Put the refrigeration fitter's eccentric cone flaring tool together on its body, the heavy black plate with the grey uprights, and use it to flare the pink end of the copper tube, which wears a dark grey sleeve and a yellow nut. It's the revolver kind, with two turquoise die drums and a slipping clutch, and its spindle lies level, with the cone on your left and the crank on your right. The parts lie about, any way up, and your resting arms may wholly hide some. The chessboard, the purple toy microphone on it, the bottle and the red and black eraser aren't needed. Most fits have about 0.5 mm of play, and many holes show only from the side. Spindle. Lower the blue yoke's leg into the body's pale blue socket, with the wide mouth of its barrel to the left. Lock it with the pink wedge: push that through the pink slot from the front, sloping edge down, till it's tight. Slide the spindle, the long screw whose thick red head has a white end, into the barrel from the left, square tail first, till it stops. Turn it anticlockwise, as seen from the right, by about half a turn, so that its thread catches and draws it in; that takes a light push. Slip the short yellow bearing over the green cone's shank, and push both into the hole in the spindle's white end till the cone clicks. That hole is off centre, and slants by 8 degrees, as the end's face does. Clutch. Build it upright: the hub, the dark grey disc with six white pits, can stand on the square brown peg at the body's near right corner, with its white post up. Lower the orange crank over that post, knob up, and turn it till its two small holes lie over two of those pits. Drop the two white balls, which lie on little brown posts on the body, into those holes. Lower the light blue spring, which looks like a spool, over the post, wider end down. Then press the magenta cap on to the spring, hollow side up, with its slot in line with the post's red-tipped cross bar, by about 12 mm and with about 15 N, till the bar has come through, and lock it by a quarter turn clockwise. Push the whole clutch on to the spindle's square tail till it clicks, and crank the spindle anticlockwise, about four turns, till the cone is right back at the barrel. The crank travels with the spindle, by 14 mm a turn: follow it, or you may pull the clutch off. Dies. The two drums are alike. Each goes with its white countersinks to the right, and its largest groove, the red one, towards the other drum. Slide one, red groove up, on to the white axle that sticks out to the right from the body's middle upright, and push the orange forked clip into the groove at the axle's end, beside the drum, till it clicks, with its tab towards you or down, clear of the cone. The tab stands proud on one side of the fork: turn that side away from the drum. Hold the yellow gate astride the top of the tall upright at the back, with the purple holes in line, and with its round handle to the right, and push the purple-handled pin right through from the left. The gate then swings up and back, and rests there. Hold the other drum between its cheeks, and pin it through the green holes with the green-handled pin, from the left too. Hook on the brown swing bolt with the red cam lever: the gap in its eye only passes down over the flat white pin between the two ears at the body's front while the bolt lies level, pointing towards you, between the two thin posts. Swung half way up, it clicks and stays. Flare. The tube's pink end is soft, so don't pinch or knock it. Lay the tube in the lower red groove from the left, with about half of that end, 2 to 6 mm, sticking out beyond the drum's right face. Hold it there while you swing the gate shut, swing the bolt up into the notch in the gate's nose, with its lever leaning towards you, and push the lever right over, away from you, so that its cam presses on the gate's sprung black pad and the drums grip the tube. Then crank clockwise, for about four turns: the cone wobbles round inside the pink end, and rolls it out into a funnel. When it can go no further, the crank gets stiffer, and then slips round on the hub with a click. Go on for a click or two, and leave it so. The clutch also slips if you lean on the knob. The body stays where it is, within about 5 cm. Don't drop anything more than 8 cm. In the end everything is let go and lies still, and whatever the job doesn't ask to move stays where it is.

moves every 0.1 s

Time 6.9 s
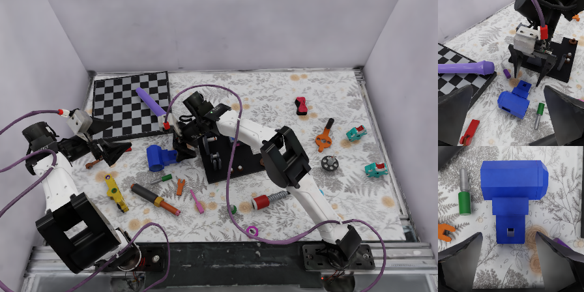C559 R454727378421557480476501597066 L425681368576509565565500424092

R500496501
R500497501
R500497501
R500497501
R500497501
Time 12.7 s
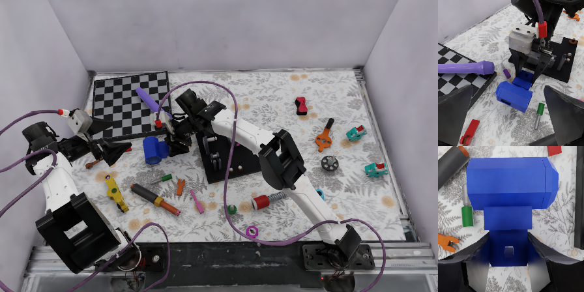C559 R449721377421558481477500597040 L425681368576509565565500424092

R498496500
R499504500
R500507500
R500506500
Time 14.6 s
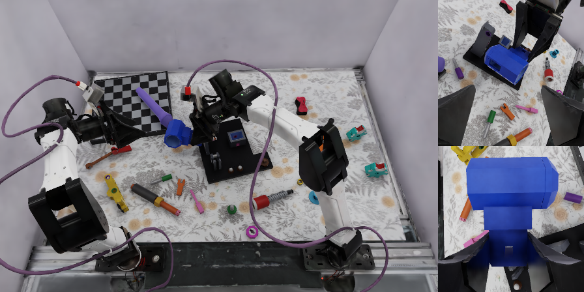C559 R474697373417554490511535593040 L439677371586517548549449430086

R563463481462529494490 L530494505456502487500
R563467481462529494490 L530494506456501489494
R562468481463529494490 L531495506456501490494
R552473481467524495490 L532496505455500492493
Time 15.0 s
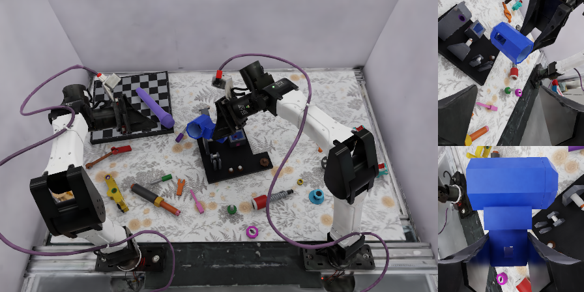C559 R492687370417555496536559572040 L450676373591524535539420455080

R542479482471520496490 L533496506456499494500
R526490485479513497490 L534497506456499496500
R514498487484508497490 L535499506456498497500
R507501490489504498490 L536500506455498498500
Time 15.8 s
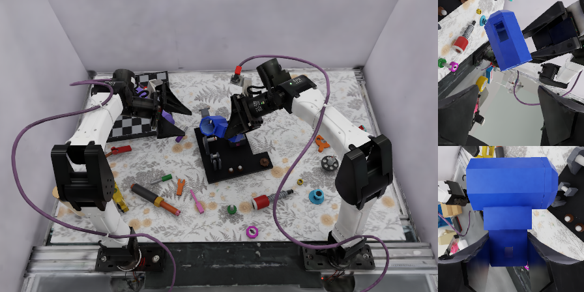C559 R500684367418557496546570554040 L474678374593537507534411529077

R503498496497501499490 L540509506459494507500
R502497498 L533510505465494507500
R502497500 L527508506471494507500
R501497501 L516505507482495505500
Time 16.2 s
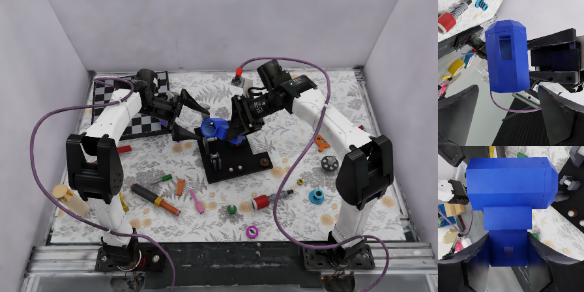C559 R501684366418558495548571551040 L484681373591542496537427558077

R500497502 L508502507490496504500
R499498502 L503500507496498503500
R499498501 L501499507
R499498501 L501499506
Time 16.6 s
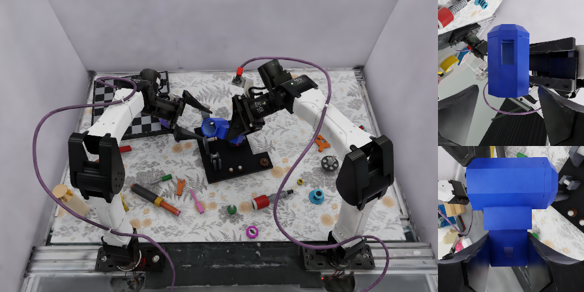C559 R501684366418558496548571551040 L485682374590543495536432563077

R499498501 L501500505
R499498501 L501500504
R499498501 L501500502
R499498501
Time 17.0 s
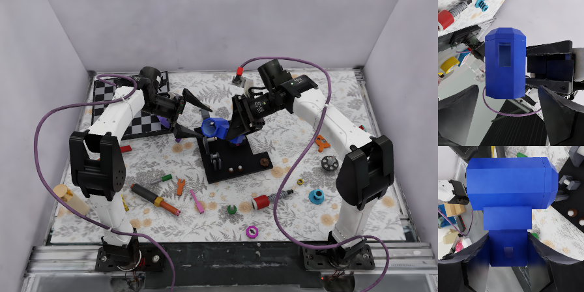C559 R501684366418558496548571551040 L485682375589545496537432563077

R499498501
R499498501
R499498501
R499498501
R499498501 L509504498500499499500
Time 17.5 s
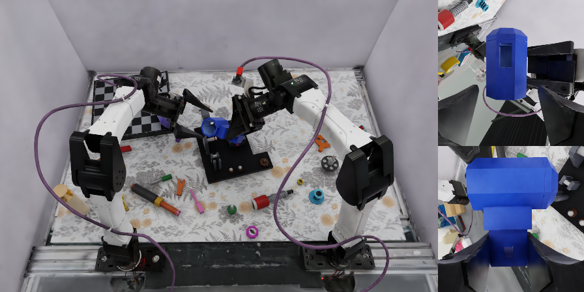C559 R501684366418558496548571551040 L486682375589545495537432563077

L516508496499499498500
L516509495
L516508495
L513503498502499498500
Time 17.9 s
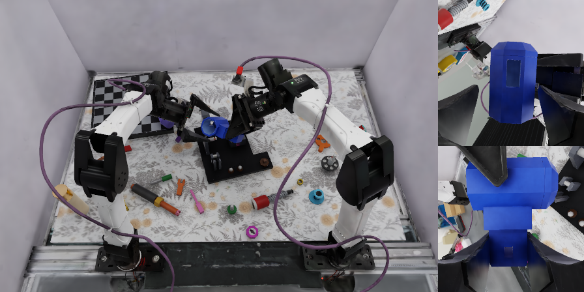C559 R501683366418557496547571552040 L491685374589544493538435566077

L512501498503499498500
L508500497503499498500
L506500497503499499500
L505499498504499499500
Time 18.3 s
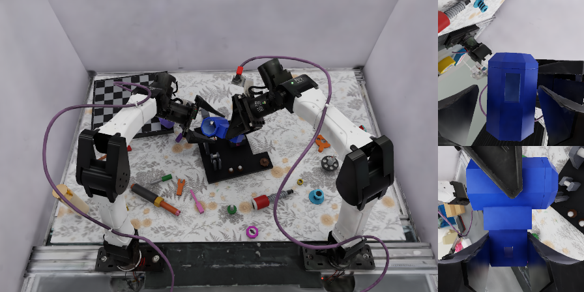C559 R501683366418557496547571552040 L494687374590544493537435567077

L506499497504499499500
L508500496504499499500
L508500495503499499500
L504497496503499499500
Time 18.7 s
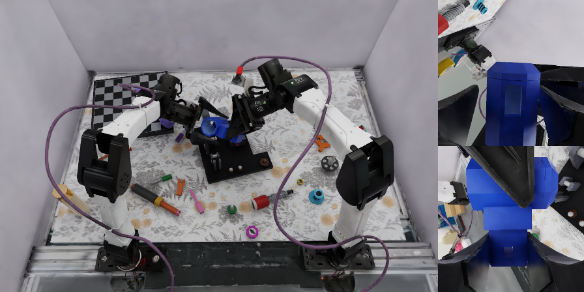C559 R501683366418557496547571552040 L497689374590544493537435567077

L501495497504499499500
L499494497504499499500
L498495497504499499500
L498495496504499499500
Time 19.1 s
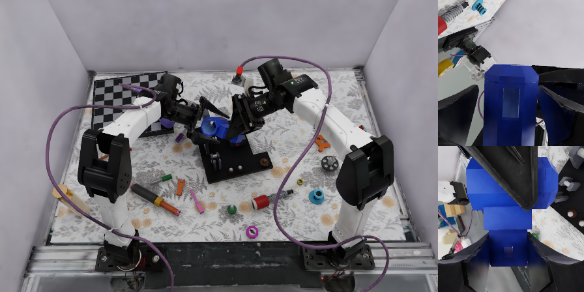C559 R501683366418557496547571552040 L498689374590544494536435567077

L498495496504500499500
L498494496503500499500
L499494498503500499500
L499497499
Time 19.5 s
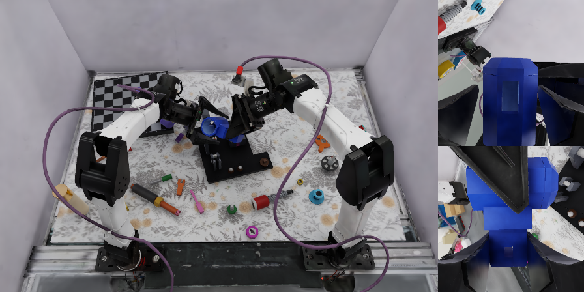C559 R501683366418557496547571552040 L497687373590543495536433565077

hold
hold
L499502500
L499502500
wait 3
L500501500499500500461
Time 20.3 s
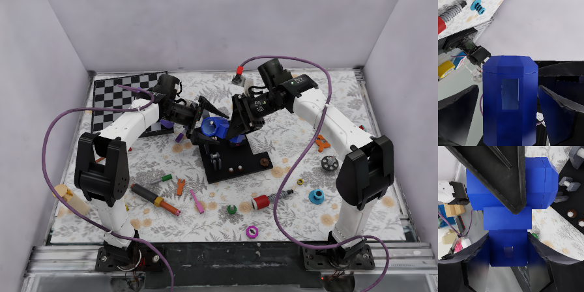C559 R501683366418557496547571552040 L497687373590543495536432564072

L500501500499500500461
L500501500499500500472
L500501499499500500487
L500501499499500500487
L500501499499500500487
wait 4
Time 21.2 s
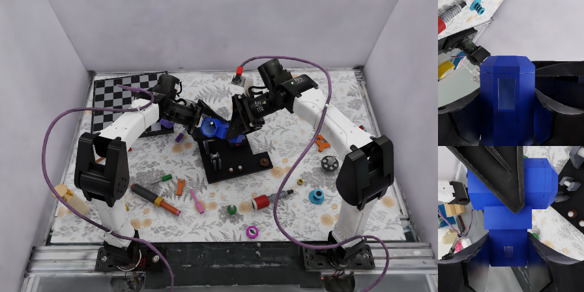C559 R501683366418557496547571552040 L497687373590543496535432564052

R500501501500500500524
R500501501500500500524
R500501501500500500521
R501504499 L501496502
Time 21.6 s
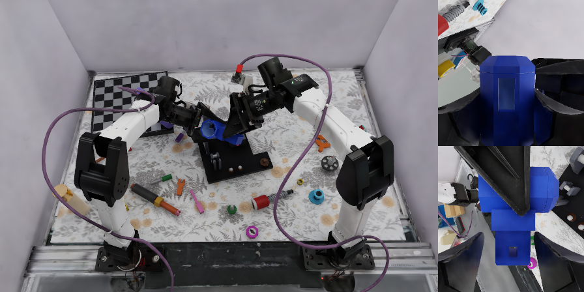C559 R500682367417556497546571554062 L497689373590544495536434566052

R502505497 L501495502
R502505497498501498500 L501495502
R502505497 L501495502
R508501498 L501495502
R514497498 L501495502
R522491498 L501495502
R528486500 L501496502
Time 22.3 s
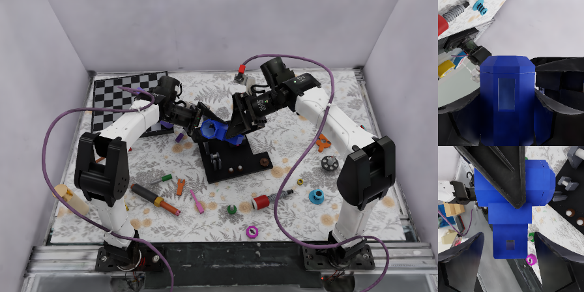C559 R503682367418557497547571552062 L497689373590544495536434566052

R530480500 L501496502
R529479498 L501497501
R520486495 L500498501
R512493493498498500500
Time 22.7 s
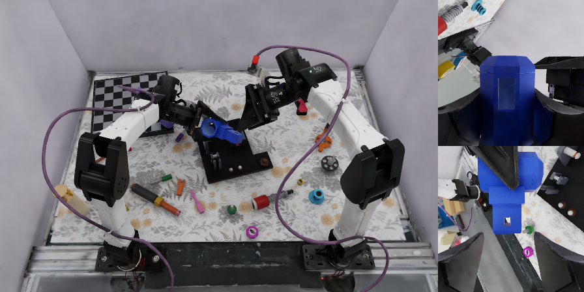C559 R510676369418557499548570553062 L497688373590544495536433565052

R505498492497498500500
R503499494497498500500
R502499496
R502499497
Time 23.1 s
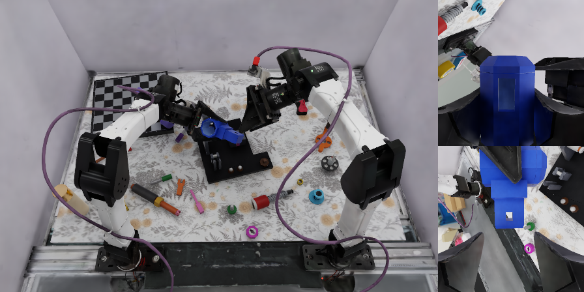C559 R511676367418557497547571553062 L497688373590543496536433565052

hold
hold
hold
R500501502
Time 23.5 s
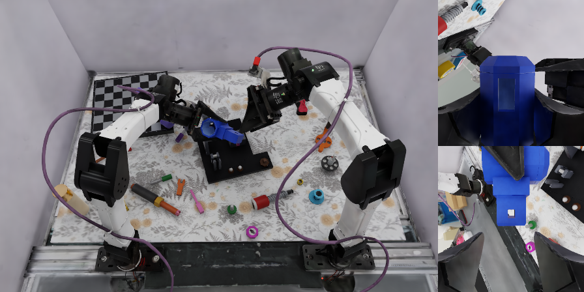C559 R512675366418557496547571552062 L497688373590543496536433565052

R500502502
R499502502
R499503501
R499503501
R499503501
R511504502505502500500 L502499502505503501490
R523506503510504501500 L504498504511505502490
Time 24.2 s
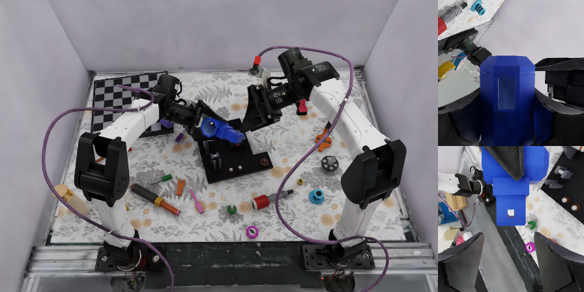C559 R513676367418557497547571553062 L497687374590543496536431563052

R544508503520506502507 L506498508520509504490
R559505502529508503507 L507504509526512507490
R568499503538508504510 L509510509531514510490
R569498506543507504506 L509516510535515513490
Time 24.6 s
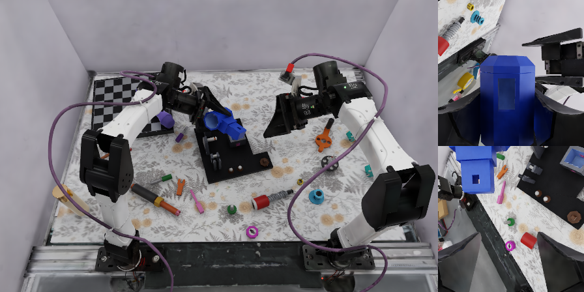C559 R529679366417555514551563558070 L500682377590543497540418542052

R569502508544506504509 L508519511536516515490
R568506509543505503506 L506521513537516515490
R568507508542504502505 L505523514538517516490
R567506507543503502500 L504525514538517516490
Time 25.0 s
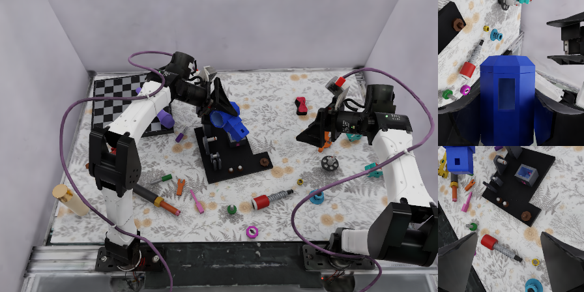C559 R556681368420539546559537571079 L505683381586551500551414497052

R565504505543502501500 L504525515538517517490
R562504503542502501500 L504525516539518517490
R549501501537500500500 L503526517539518517490
R537500500532498500500 L503527519539519517490
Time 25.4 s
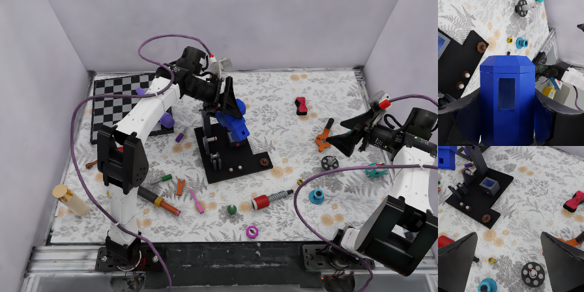C559 R578682370425519564566512574079 L508686384582557504553427457052

R517500499522496500500 L502528520539519517490
R505503499513496501500 L503528522539519518490
R497505497506496501500 L502529523539519518490
R496505497503497501500 L503527525540520518490
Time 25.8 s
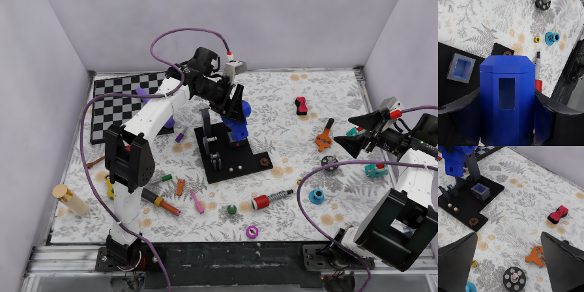C559 R582681370424510564564499577079 L511691387577564507546453425052

R496505497 L503528526540520517490
R496506497 L504527528541521517490
R497506497498499502500 L503531527537517515490
R498506498 L501537525531514514490
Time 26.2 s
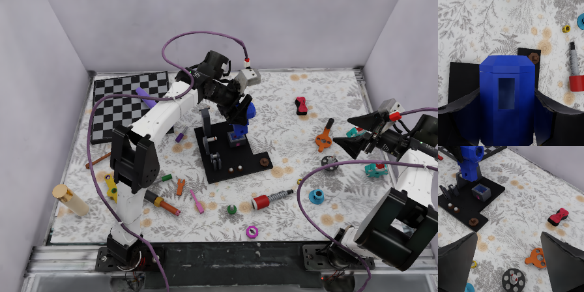C559 R581681370423508563563498577079 L514695391573567512532481407052

R498504498 L497545520521507512490
R499503499 L494546517514502509490
R499502499 L493535515510499507490
L494524513508498506490
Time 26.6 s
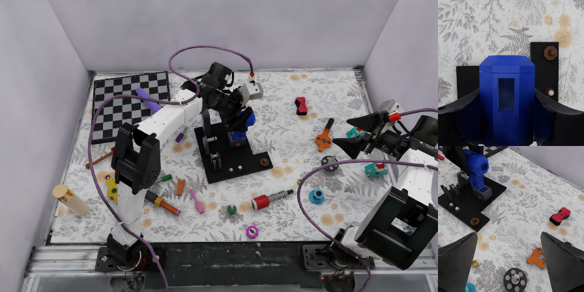C559 R581682369423508563563499578079 L514706392571569514524494403052

L495513512507497505490
L495511511506497505490
L494512509505496505490
L493513508504496506490
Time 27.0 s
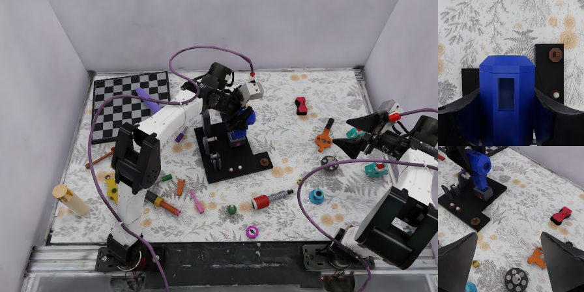C559 R581682369423509563563500578079 L515706394571568516524498403052

L493512506503497505490
L494508504502497504490
L497505503502498503490
L498503501
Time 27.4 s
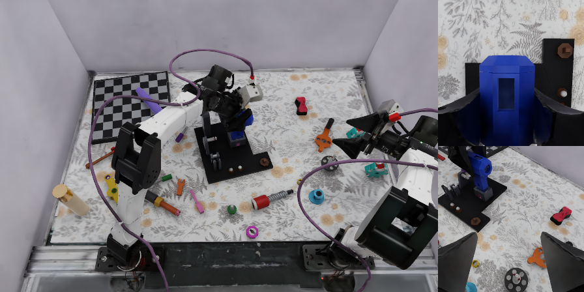C559 R581682369423509563563500578079 L513709395567571520527501404052

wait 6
L500498499
L501498499
L501498499
L500498499
L501501499
L501504499499501499490
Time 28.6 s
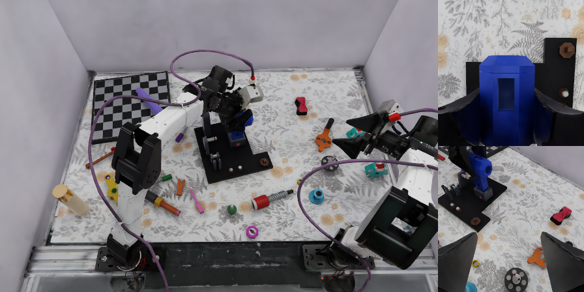C559 R581682369423509563563500578079 L513710395567572520527502404052

L501505499
L501505500
L502504500
L502502500
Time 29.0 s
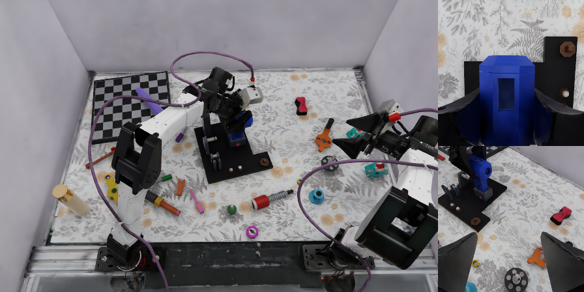C559 R581682369423509563563500578079 L513711395567572520527502404052

L502501500
hold
hold
hold
hold
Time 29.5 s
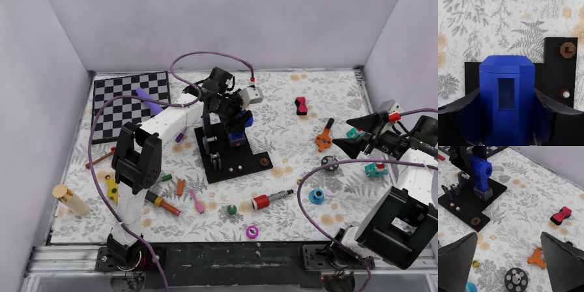C559 R581682369423509563563500578079 L513711395567571520527502404052

hold
hold
L500502500
L500502500
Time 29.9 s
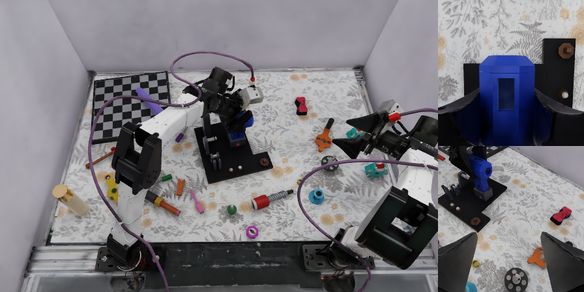C559 R581682369423509563563500578079 L513711395568571520526502404052

L500502500
L500502500
L498503501
L497504502
L497504502
L499503501
L499503500
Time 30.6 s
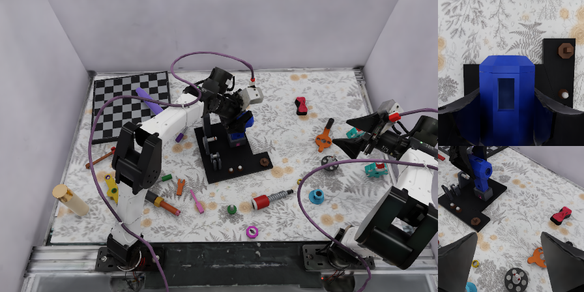C559 R581682369423509563563500578079 L513711395568571519526502403052

L499503500
L499502500
L499502501
L499502500
L499502501
hold
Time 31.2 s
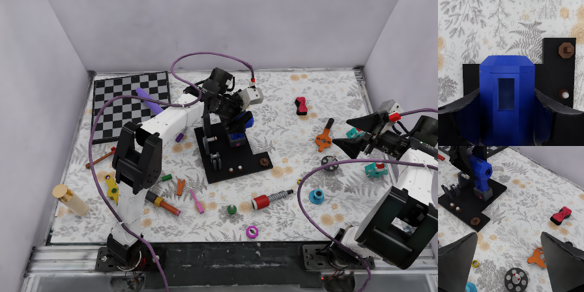C559 R581682369423509563563500578079 L513711395568571519526501403052

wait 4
L498499501
L498499501
L498499501
hold
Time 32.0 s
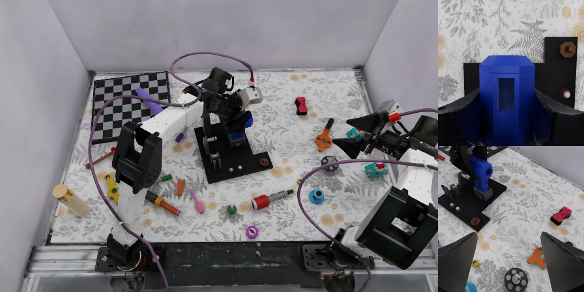C559 R581682369423509563563500578079 L513712396568571519526501403052

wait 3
L501500499500499501490
L501501498
L502503498
L501504499
L501506499
L501509500
L501508500
L501506501
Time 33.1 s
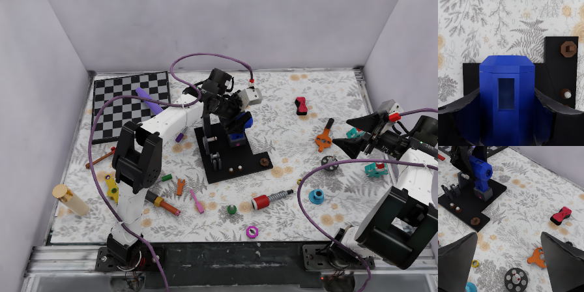C559 R581682369423509563563500578079 L513712395568571519526501403052

L500505501
L500505501
L500505501
L500505500
L500505501
L500503501
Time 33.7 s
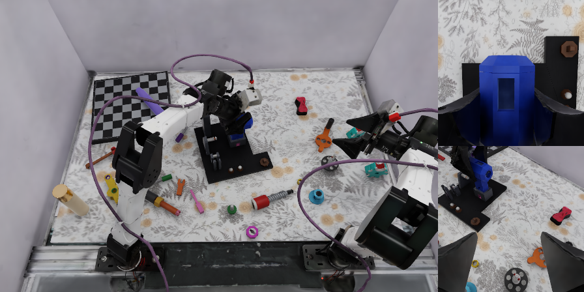C559 R581682369423509563563500578079 L513713395568571519526501403052

L499502501
hold
hold
hold
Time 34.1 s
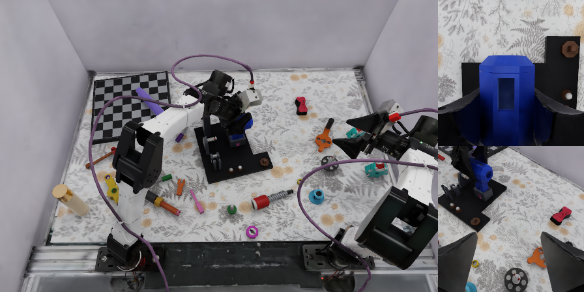C559 R581682369423509563563500578079 L513714396567571520527501404052

hold
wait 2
L500505501
L500511500
L500511501
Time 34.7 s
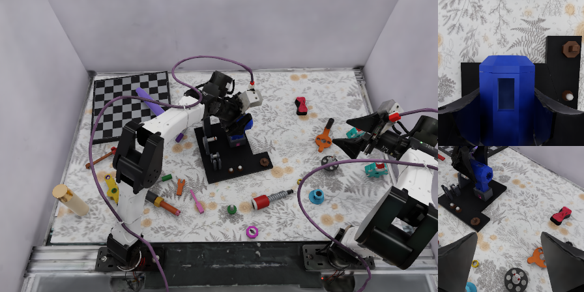C559 R581682369423509563563500578079 L513715395567571520527502404052

L500512501
L500511500
L500512500
L500511500
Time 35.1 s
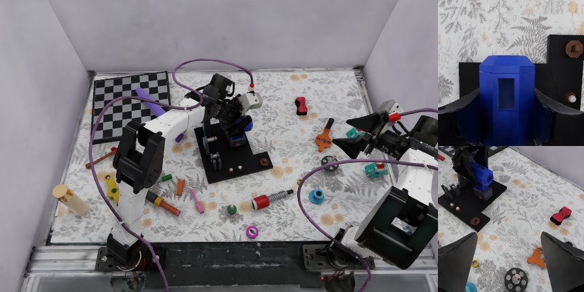C559 R581682369423509563563500578079 L513717395567571520527502404052

L500512500
L500514500
L499516500
L499518499
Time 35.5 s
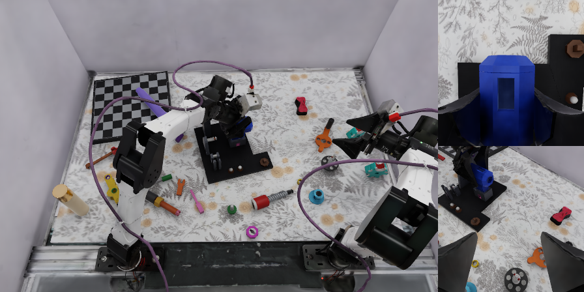C559 R581682369423509563563500578079 L513719395567571521527502404052

L499516499
L499514499
L499512499
L499511499
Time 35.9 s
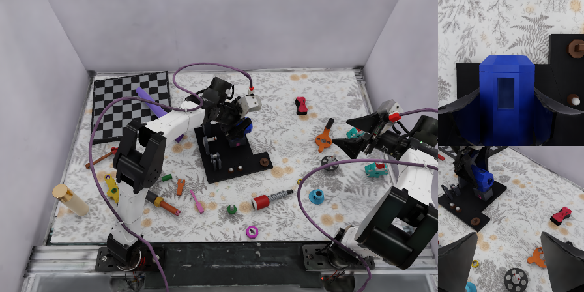C559 R581682369423509563563500578079 L513720395568571521527503404052

L499510499
L499509499
L499509499
L499508499
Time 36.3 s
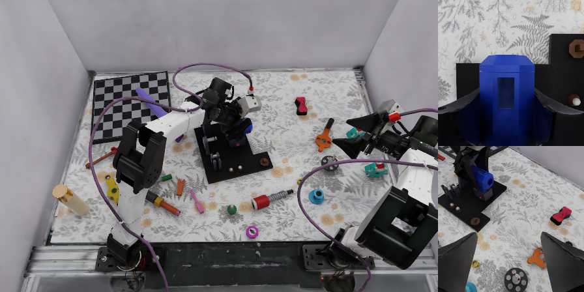C559 R581682369423509563563500578079 L513720395568570521527503404052

L499508499
L499507499
L499507499
L499507499
L499507499
L499506499
L499506499
L499506499
L499506499
L499505499
L499505499
L499505499
L499505499
L499505499
L499504499
L499504499
L499504499
L499504499
L499504499
L499504499
L497506499
L496508499
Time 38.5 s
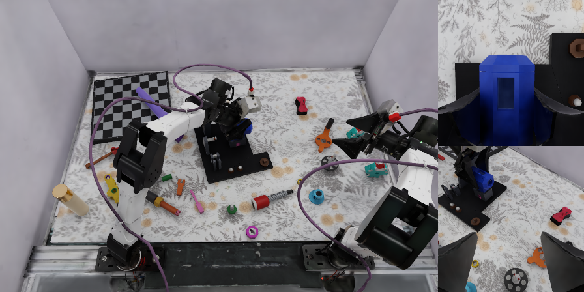C559 R581682369423509563563500578079 L513721395568570521527503404052

L496508499
L496507499
L497506498
L497506499
L497506499
L496506499
L496506499
L496507499
L497506499
L497507499
L497507499
L496507499
L496506499
L499503499
L502500498500501500490
L502500498
L502500498
L502500498
L502501498
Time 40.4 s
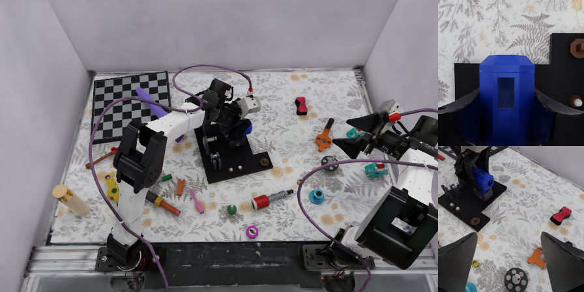C559 R581682369423509563563500578079 L513722395568570521527502404052

L502501498500500500522
L502500498500500500522
L502500498500500500519
L502490498
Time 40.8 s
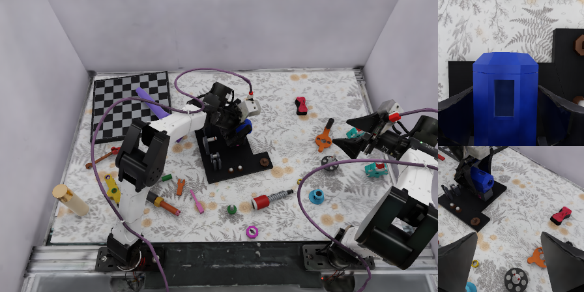C559 R581682369423509563563500578079 L513726395567572520527501404073

L503485499
L503485499
L503485499
L498475499
L493466499
L488456497
L485444497502501498500
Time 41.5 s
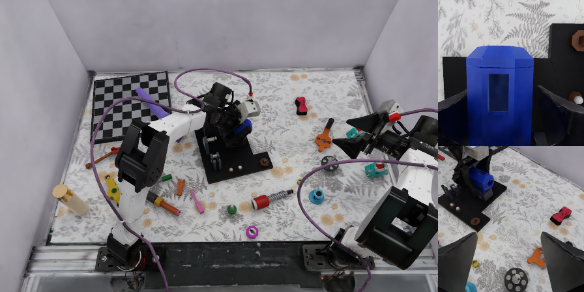C559 R581682369423509563563500578079 L511725393565574518527499404073

L490444499504501497500
L493450503505501496500
L495463503504501496500
L496474502503502497500
